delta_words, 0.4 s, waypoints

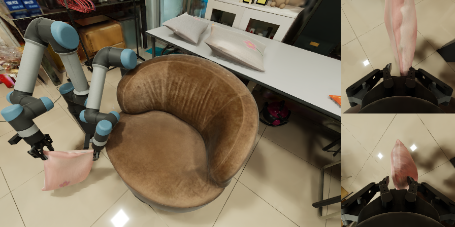R -642 809 384, 18 95 -26, -10 28 96, 56. L -432 917 432, -41 90 -16, -27 5 96, 44. Camera 1229, 5 74 67, 100 -6 0

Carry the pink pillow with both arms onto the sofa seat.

R right 6 down 15 near 3 tipaway 0 close 4 L right 0 close 39
